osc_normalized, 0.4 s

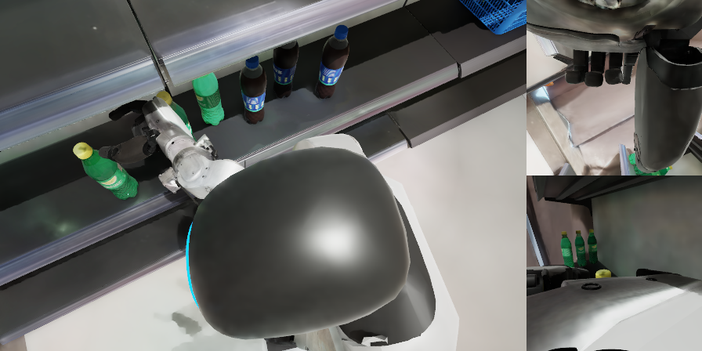R 350 -312 273, 98 -19 -4, -20 -98 -1, 61, tips -46 64 198, -47 142 205, -40 77 130, -64 82 125, -80 90 121. L 310 195 156, 84 -52 -15, 54 81 24, 104, tips 6 43 197, 11 170 209, 21 89 128, 40 92 130, 61 100 128. Camera 114 28 785, -6 -38 -92, -99 14 0

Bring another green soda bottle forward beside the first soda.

[-0.221, -0.175, 0.061, -0.039, -0.022, -0.338, -0.29, 0.000, 0.000, 0.000, 0.000, 0.000, 0.000, 0.000, 0.000, 0.000, 0.000, 0.000, 0.000, 0.000, 0.000, 0.000, 0.000, 0.000, 0.000, 0.000, 0.000, 0.000, -1.00, 0.000, 0.000, 0.000, 0.000, 0.000, 0.000, 0.000, 0.000, 0.000, 0.000, 0.000, 0.000, 0.000, 0.000, 0.000]
